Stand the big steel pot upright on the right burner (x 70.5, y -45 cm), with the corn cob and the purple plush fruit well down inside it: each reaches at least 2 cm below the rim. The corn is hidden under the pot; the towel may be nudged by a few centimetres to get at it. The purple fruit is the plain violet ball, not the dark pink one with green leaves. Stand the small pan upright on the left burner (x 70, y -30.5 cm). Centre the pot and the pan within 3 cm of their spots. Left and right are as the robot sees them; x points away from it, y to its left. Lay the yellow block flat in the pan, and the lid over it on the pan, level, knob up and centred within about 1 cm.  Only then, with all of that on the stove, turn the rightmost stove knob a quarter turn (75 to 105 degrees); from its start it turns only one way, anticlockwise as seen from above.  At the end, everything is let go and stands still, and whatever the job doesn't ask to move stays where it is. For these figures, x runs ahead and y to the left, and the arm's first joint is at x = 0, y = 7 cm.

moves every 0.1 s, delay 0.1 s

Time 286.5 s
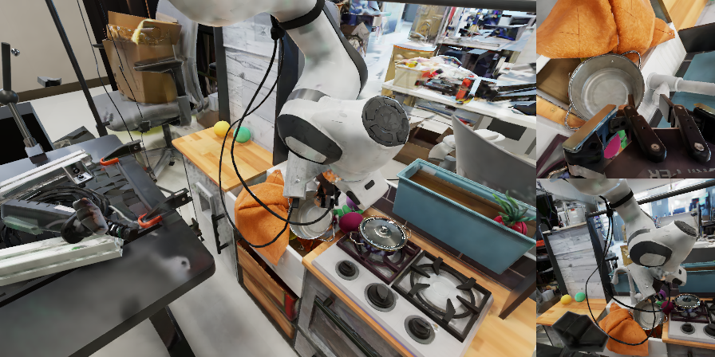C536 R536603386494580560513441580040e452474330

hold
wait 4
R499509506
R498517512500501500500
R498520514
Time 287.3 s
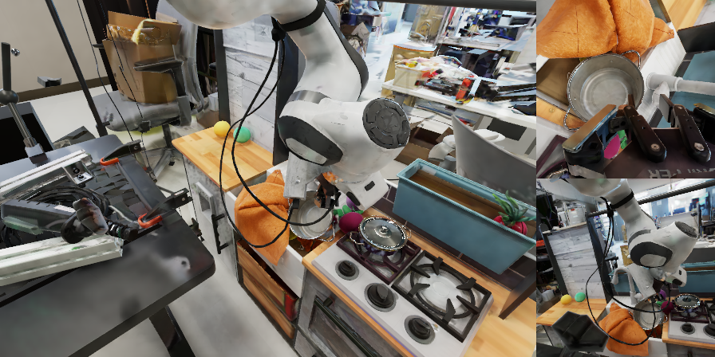C536 R536604387493579560514441579040e452475330

R500523515
R503521514
R505519512498502498500
R506513509498502498500
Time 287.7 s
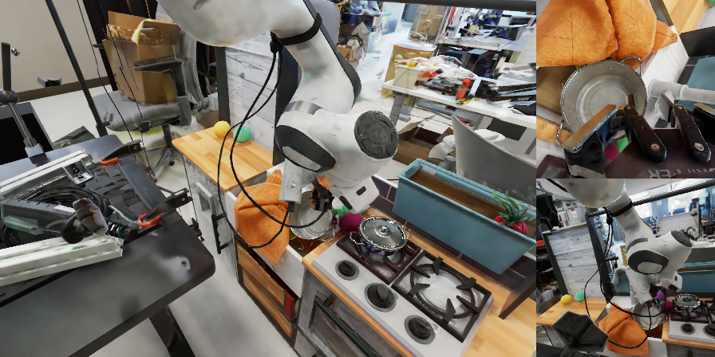C536 R534609390492579561514440579040e453479331

R507511507498502498500
R507510506499502498500
R506511506499502498500
R505512506498502498500
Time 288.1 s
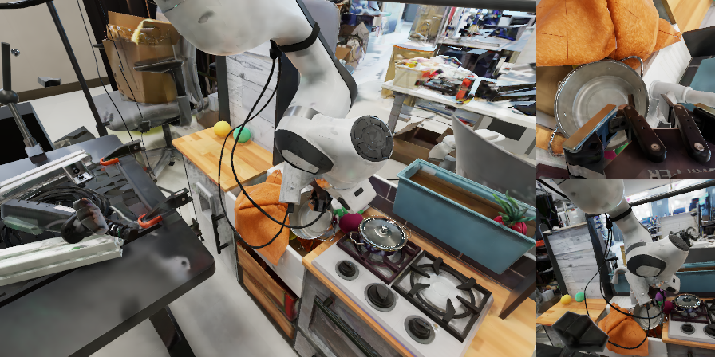C536 R534612393492579561513440579040e453482333

R505513507498502498500
R505511507498502498500
R505508505498502498500
R506506503498502499500
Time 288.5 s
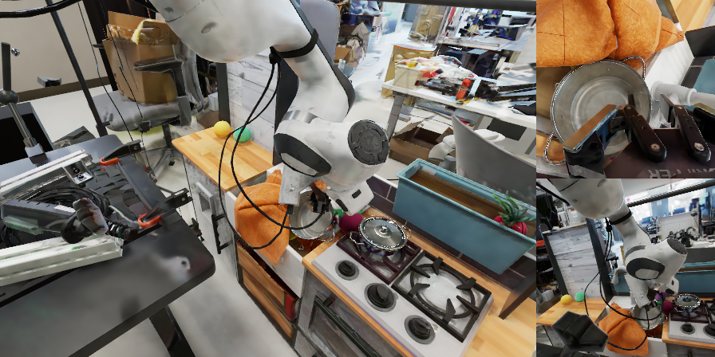C536 R534614394492579561513440579040e453484334

R506504502499503499500
R505504501499503499500
R504504501498502499500
R503503501
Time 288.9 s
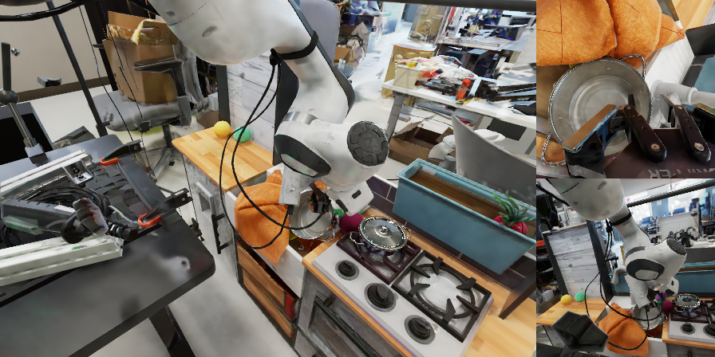C536 R535615394493579561513440579040e453485334

R502502501
R501502500
R501501499
R500501498
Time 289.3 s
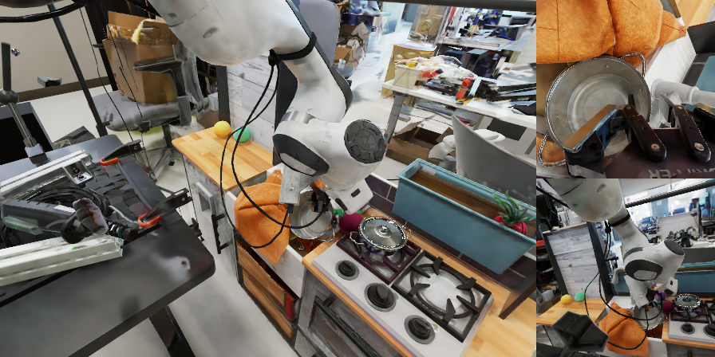C536 R535615395494580560513441579040e453485335

hold
hold
hold
hold
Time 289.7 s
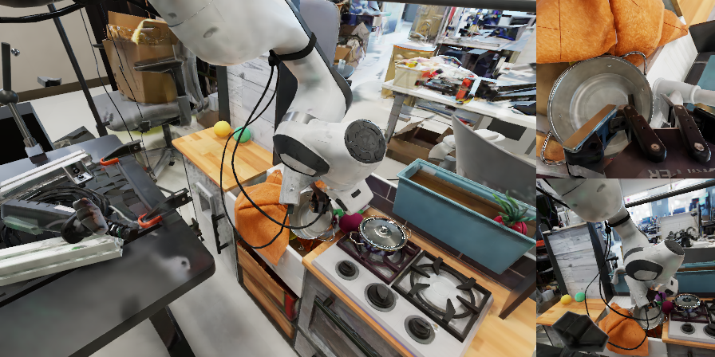C536 R535615395494580560514441580040e453485335

hold
R500499500501500500460
R500499500501500500460
R500499500500500500462
R500499500500500500472
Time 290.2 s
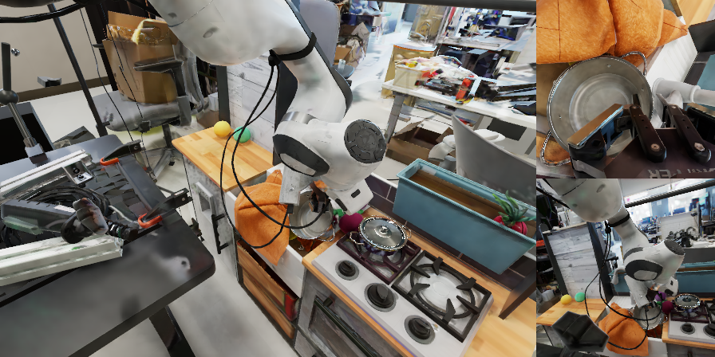C536 R535615395494580560514441580028e453485335

R500500500500500500481
R500499500500500500490
R500499500500500500492
R500499500500500500492
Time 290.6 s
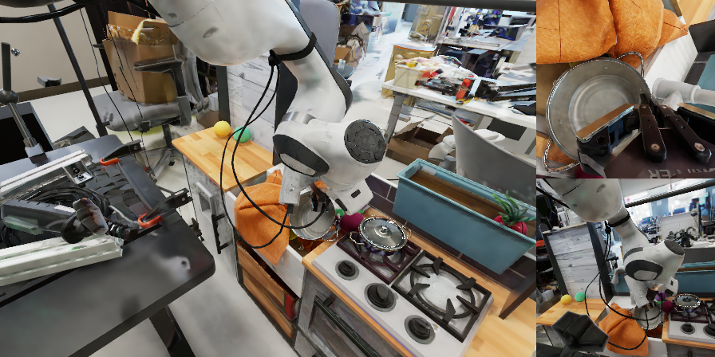C536 R535615395494580560514441580008e453485335

R500499500500500500492
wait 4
R493483499497493499492
R487466498495485498492
R480455494492478497492
R475448489490474497492
R472455483489472497492
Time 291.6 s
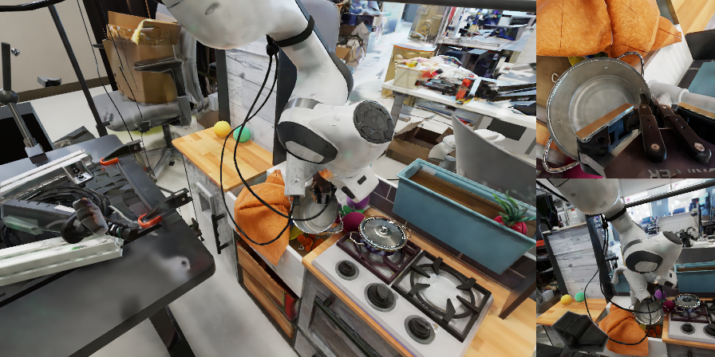C536 R535609396490582556504444583008e452480337

R471464478488471497492
R471473475488471497492
R472479474488471497492
R474480473489471497492
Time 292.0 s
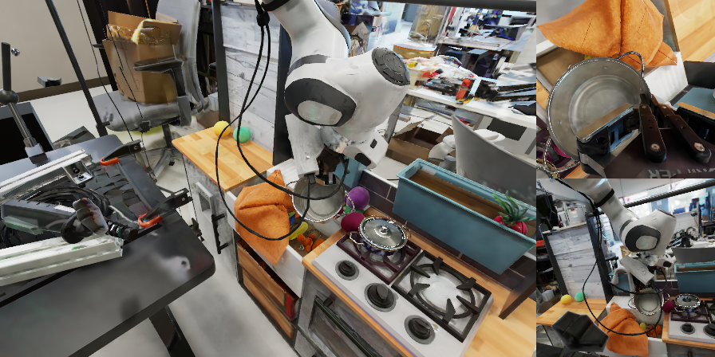C536 R531598392481588543480454586008e449471340

R475480472489471497492
R478480471489471498492
R481480470489471498492
R484482468489471498492
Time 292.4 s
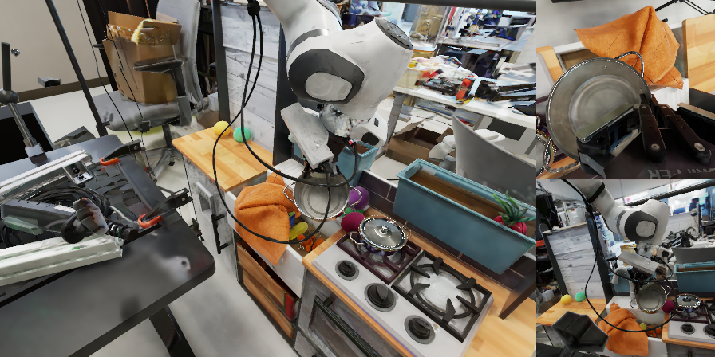C536 R528593386476593527456464582008e447466342

R487483467489470497492
R492485463489470498492
R495486461489471498492
R500488458489471498492
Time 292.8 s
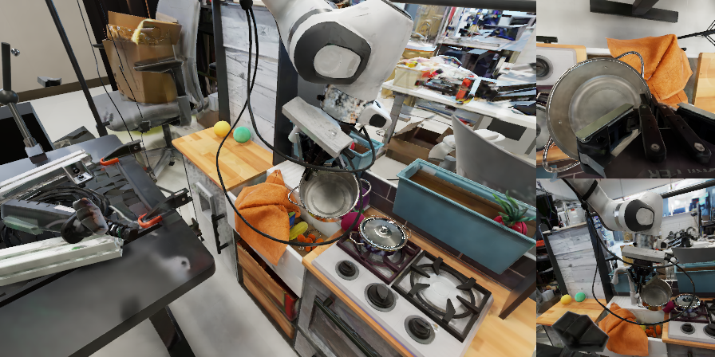C536 R527590378475596510434475571008e445463345

R504489457489471498492
R508491455489471498492
R511492455489471498492
R514493455489471499492
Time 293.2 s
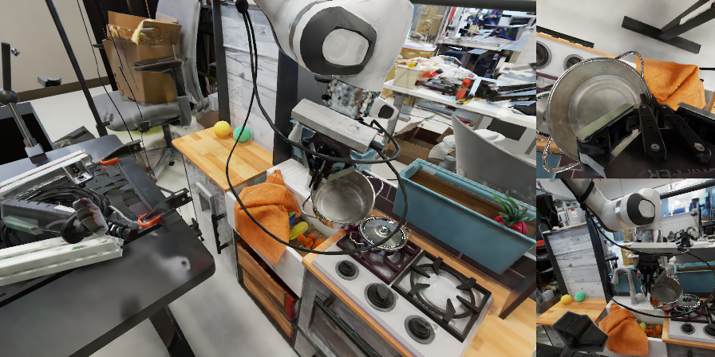C536 R530588367478597493417485553008e445462346

R517494456489471498492
R521495458489471498492
R524497460489471498492
R528501461490471497492
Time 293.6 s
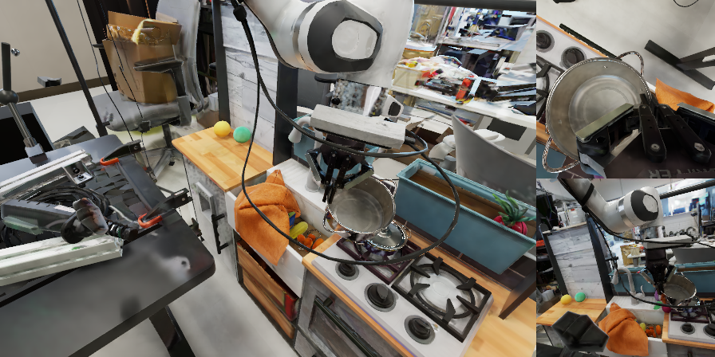C536 R534587355483596479406491534008e444462346

R532504461490471497492
R525506471493478498492
R527508472493479499492
R532509471492478498492
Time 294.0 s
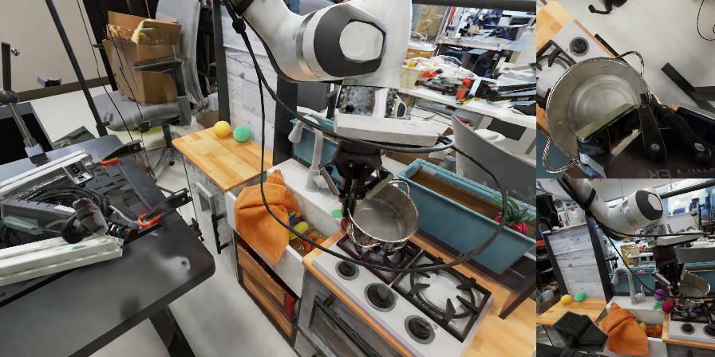C536 R542586344494594467400497509008e445463346

R531508475493480498492
R534510473492479498492
R537512472492478498492
R534511475493480499492
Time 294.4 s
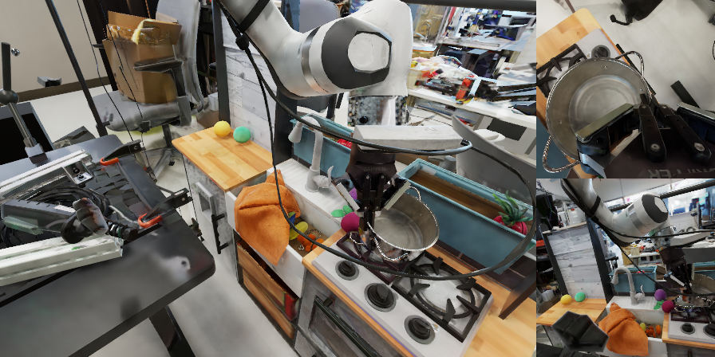C536 R549588338502592461400499494008e446466346

R536512474492479499492
R540512472492478498492
R536511474493480498492
R537514473493479498492
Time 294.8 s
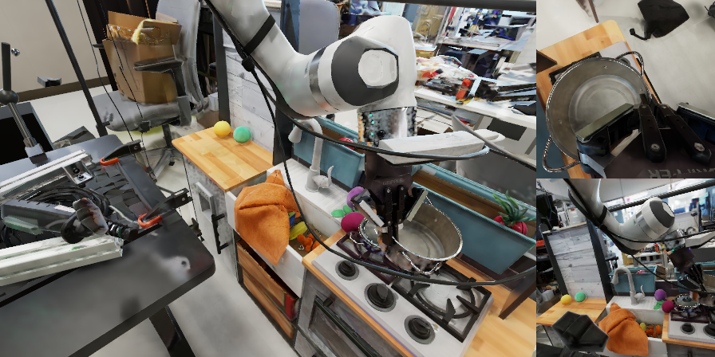C536 R559590330513588455403501474008e449472345

R540515471492477498492
R534513477493481499492
R534519480494483499492
R533522485495485499492
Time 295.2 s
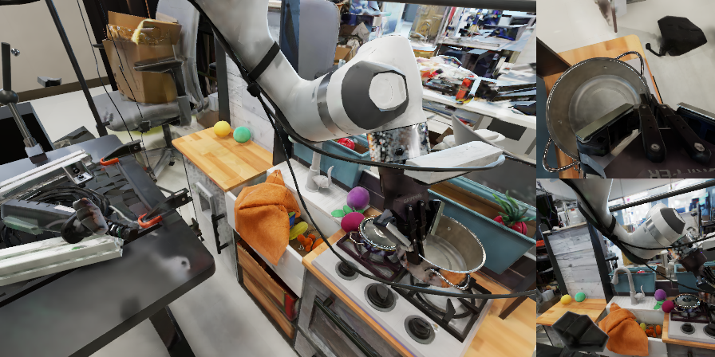C536 R567592323522585452409501459008e451478343

R531522488496487499492
R527524491496488499492
R524522493496490499492
R522520494497491499492
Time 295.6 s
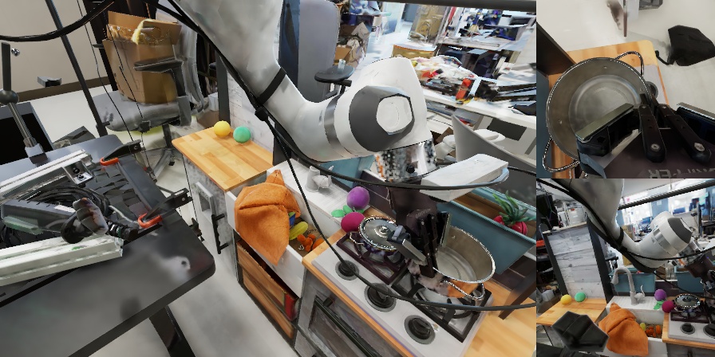C536 R574598320528583452414500449008e452487341

R520517494497492499492
R518514494498493499492
R514513493498494500492
R511513493498495500492
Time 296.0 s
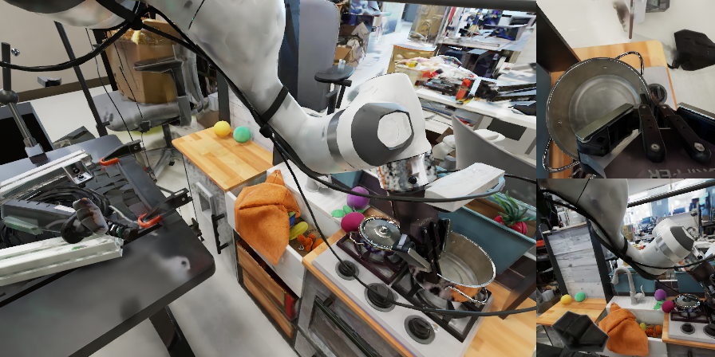C536 R577602321531582451416500446008e453494340

R509513493499496500492
R507513493499496500492
R507510493499497501492
R506507493499497501492
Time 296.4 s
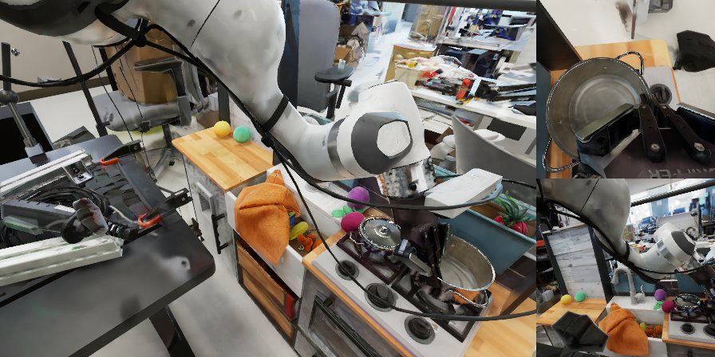C536 R579605321532581451417500445008e453498339

R505505493499497501492
R504504493499497501492
R503503493499497501492
R503503493499497501492
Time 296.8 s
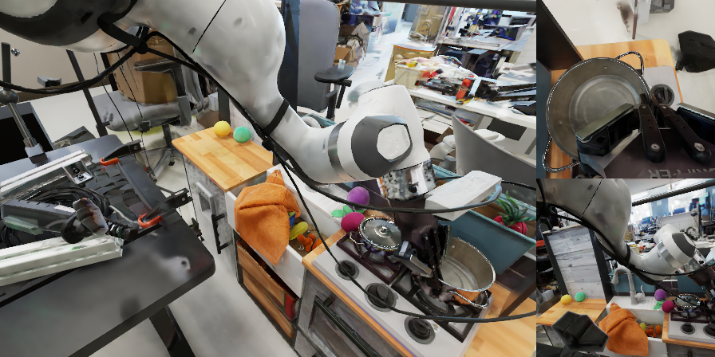C536 R579606321533581452417500444008e453500339

R502503494
R502503496
R501502499
R501501502
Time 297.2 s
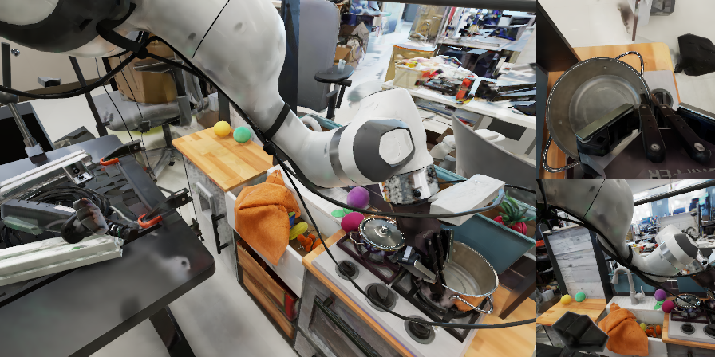C536 R580606318533581451418499442008e453502338

R501500503
R500500502
hold
hold
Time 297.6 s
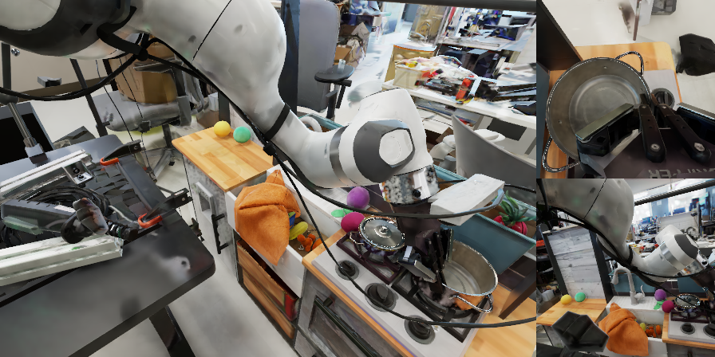C536 R580607319533581452419499442008e453502338

hold
R500500500500500500534
R499500500500500500534
R499500500500500500534
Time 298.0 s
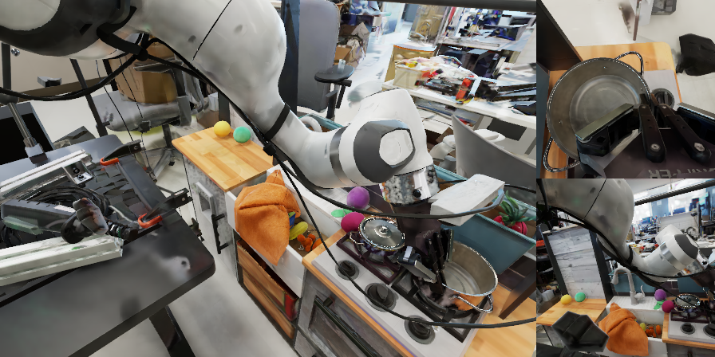C536 R580607319533581452419499442010e453502337

R499500500500501500531
R499500500500501501522
R499500500500501501513
R499500500500501501505
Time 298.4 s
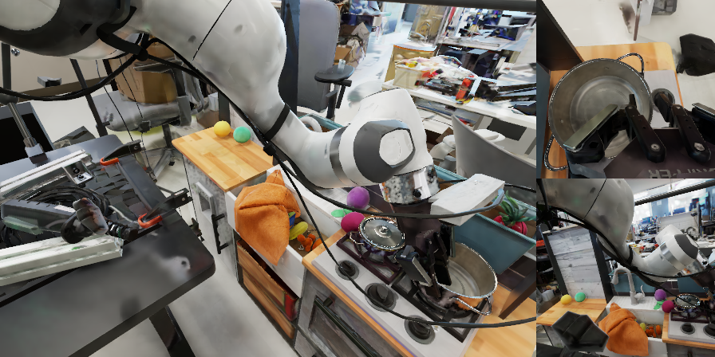C536 R580607319534581452419499442040e453502337

hold
hold
hold
hold
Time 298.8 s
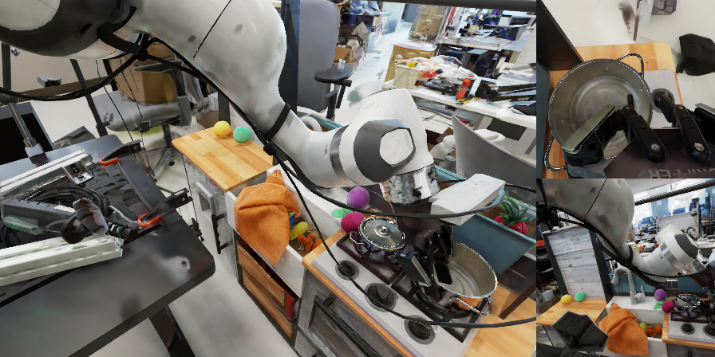C536 R580606319533581452418499442042e453502337

hold
hold
hold
R491484512
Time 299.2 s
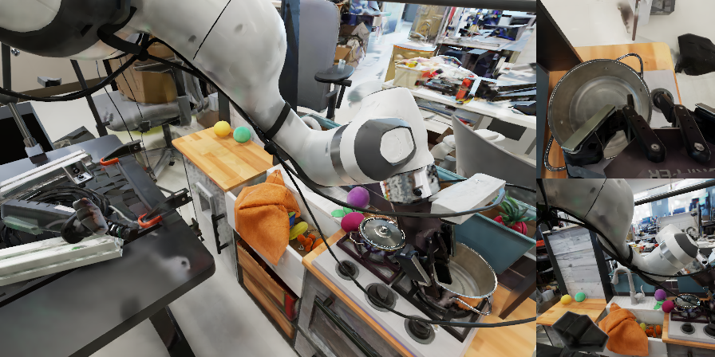C536 R580606319533581451418498443042e453502338

R482467525
R472464535
R463466540
R455473538
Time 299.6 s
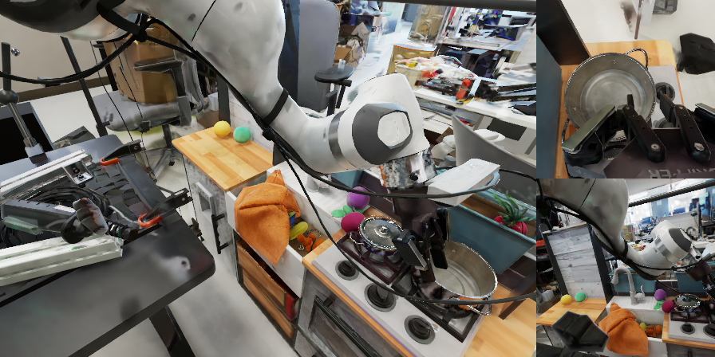C536 R579601326533581452419499441042e453496341

R460483522
R459488518
R459490518
R456490523
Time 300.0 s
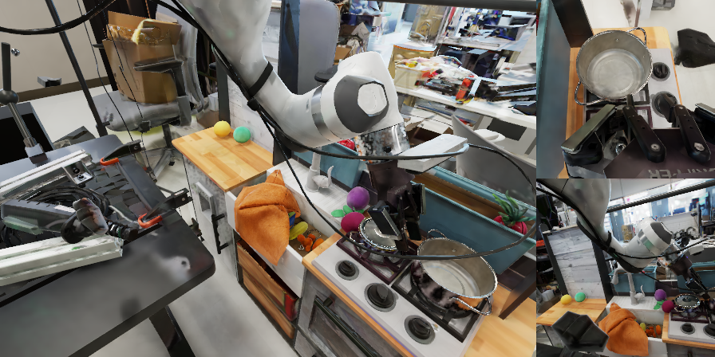C536 R571598337532582452419497441042e450485349

R463490518
R462489520
R462489522
R459490525500501497500
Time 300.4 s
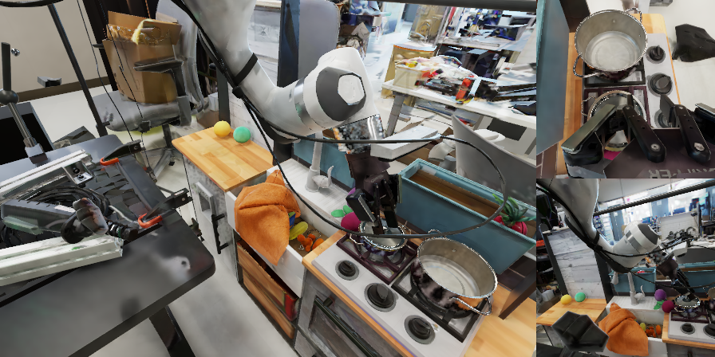C536 R564598345532582452419497441042e448480354

R465490518500501497500
R467490515504507498500
R469491513507513498500
R471492511511519498500
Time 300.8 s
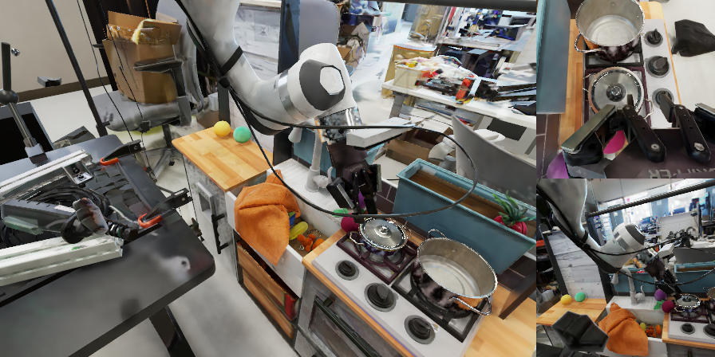C536 R557598354532582452419497441042e444476360

R471493511513523499500
R471494512514525500500
R472494512515526500500
R474495512515526500500
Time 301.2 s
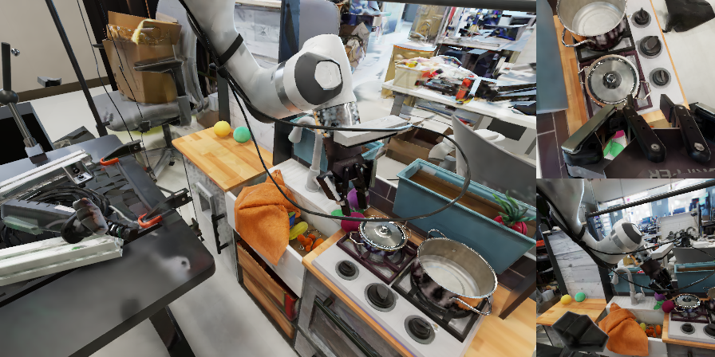C536 R551598360524587457409505459042e444473359

R475495512515526500500
R476496512515527501500
R476496513514527501500
R477496513514527501500
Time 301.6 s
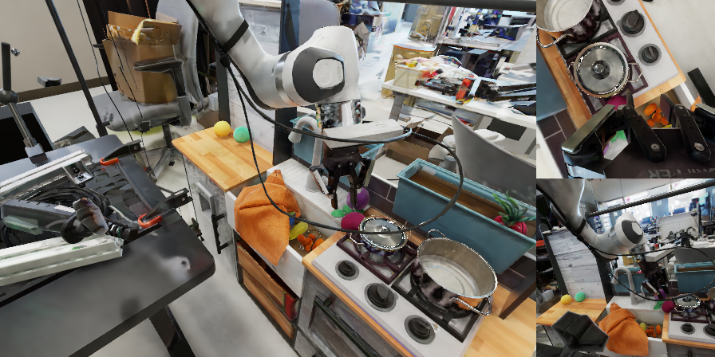C536 R547599365514594467402509483042e444471357

R477496514513526500500
R477496514513526501500
R476496514513526501500
R476497513514527501500
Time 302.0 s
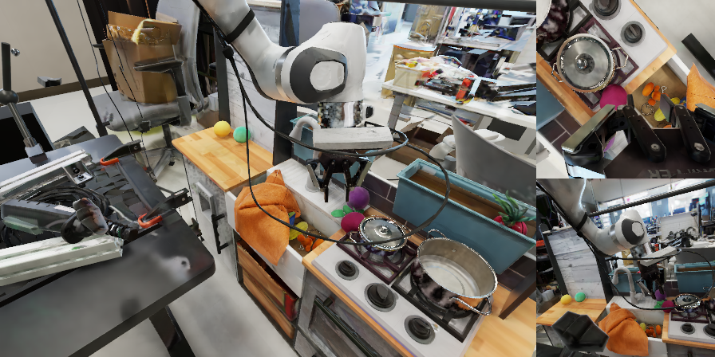C536 R544600370508597478400509505042e445471355

R475497512513527501500
R476497511513527500500
R476498511513526500500
R477499510513526500500
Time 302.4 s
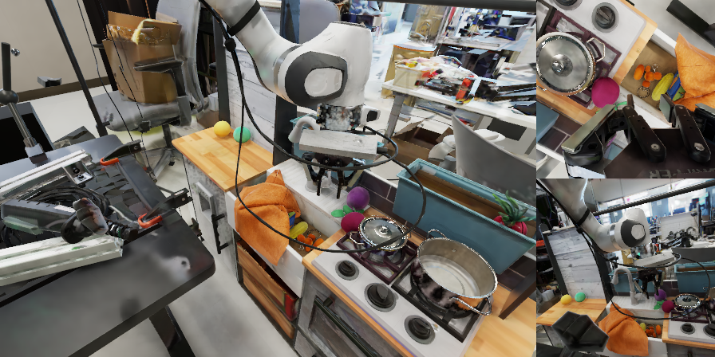C536 R541601376502600491405504529042e445470353

R477500509513526500500
R478501508513526500500
R478502507513526500500
R478505507512525501500
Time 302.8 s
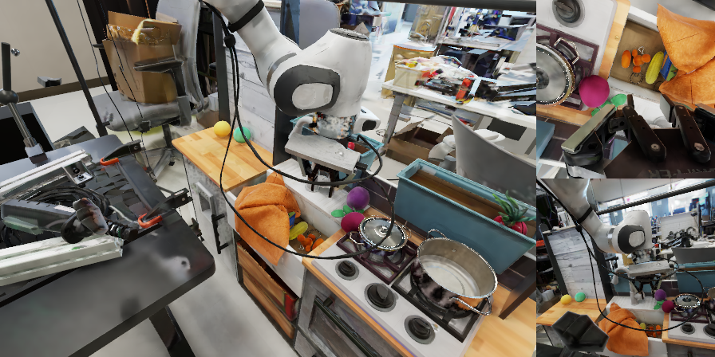C536 R538603382501600508416497553042e446469349

R477508508511524501500
R478519509506517501500
R480528509502511500500
R483533509500507500500
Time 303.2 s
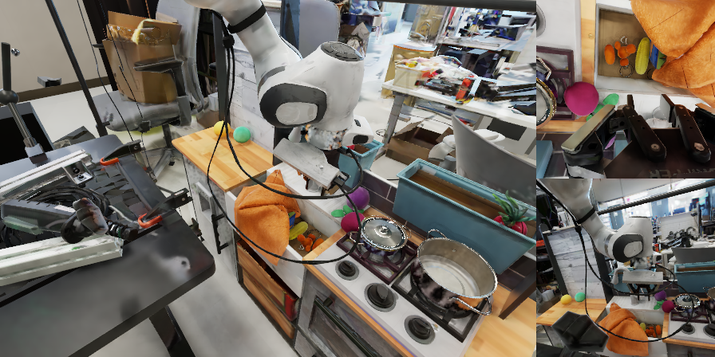C536 R535606386503598519426489566042e447469346

R487527505499505500500
R492524502498505500500
R498520501498504499500
R500519501498504499500
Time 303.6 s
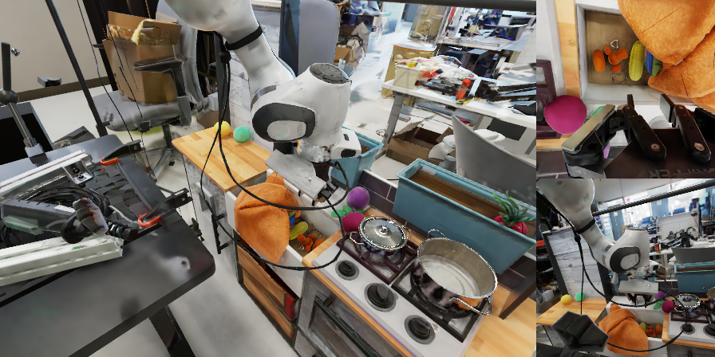C536 R531615389502598521428487568042e449474347

R500518501498504499500
R499517501498504499500
R499515500498504499500
R499513500498503498500
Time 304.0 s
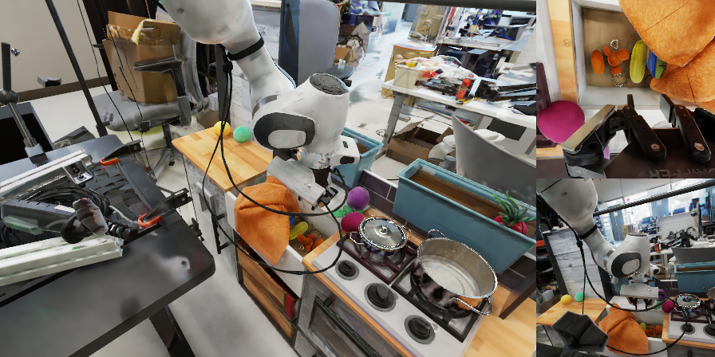C536 R532620389502598521429487569042e449478348

R499512500498503498500
R499512500498503499500
R499510500498503499500
R498507500498503499500
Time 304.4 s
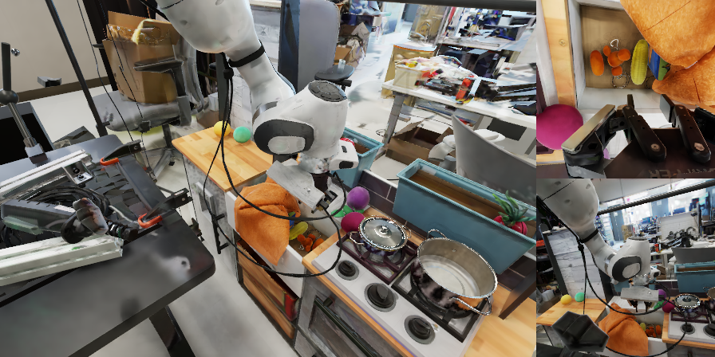C536 R532622390502598521429487569042e450480348

R498505499498503499500
R497503499498503499500
R497502498498503499500
R496502498498503499500
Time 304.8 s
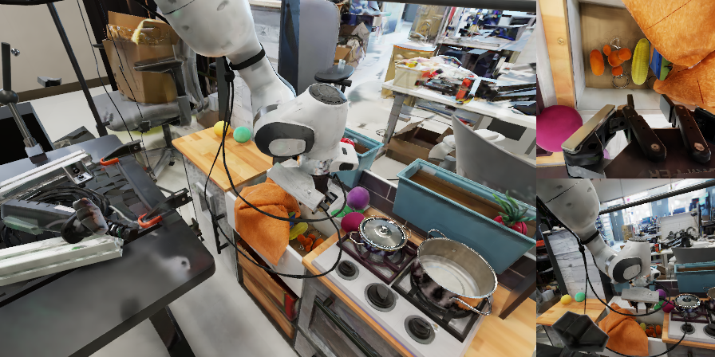C536 R533624390502598521429487569042e450482348

R496502498498502499500
R496502497498502500500
R496501496
R497499495
